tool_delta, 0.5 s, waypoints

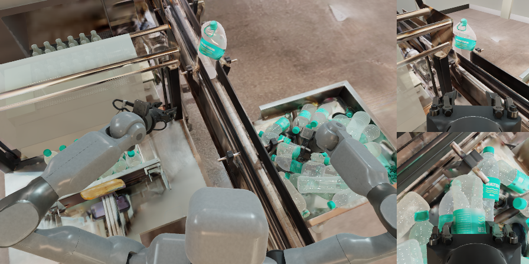R 432 1163 618, -4 96 27, 39 -23 89, 58. L -109 892 672, 30 57 76, 93 0 -37, 59. Camera 1296, 0 85 53, 100 0 0

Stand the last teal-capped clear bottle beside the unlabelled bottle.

R495520420499500500459 L500500500500500500501
